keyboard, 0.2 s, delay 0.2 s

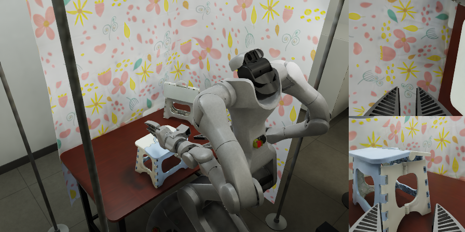R 122 1059 1287, -98 20 -2, -2 0 100, 85. L -119 851 1161, -60 15 78, 24 97 0, 27. Camera 1175, 0 56 83, 100 0 0

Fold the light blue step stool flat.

R> a2 s9 q1 z2 L> d1 r1 w1 k1 e1 j2
